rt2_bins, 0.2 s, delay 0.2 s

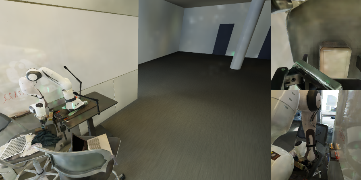R 345 -41 -10, 7 -15 -99, 40 91 -11, 88. Camera 516 1583 1074, -68 -59 -43, -66 75 0

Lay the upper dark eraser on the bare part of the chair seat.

0 131 130 151 128 128 128 0
